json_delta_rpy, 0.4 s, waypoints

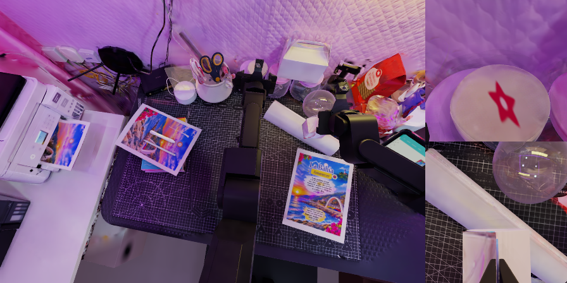R 551 -62 203, 50 7 -86, 14 -99 1, 2. L 744 157 140, 92 -3 -40, -3 -100 0, 95. Camera 232 195 828, 30 12 -94, 15 -99 -8

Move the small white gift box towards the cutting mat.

{"right": {"position": {"x": -68.9, "y": 70.1, "z": -47.4}, "rotation": {"roll": 0.1, "pitch": 0.2, "yaw": 0.0}, "grip": 0.00}, "left": {"position": {"x": 16.4, "y": -1.3, "z": -9.8}, "rotation": {"roll": -0.5, "pitch": 0.4, "yaw": 0.0}}}
